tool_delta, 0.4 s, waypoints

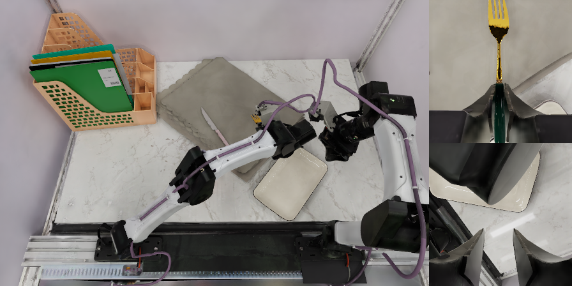R 311 749 390, -43 89 18, 48 6 87, 37. L 157 871 505, -16 65 74, 95 -11 30, 11. Camera 950, -2 87 49, 100 2 0

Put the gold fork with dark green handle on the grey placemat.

R638497563500493499501 L578417595472493538490
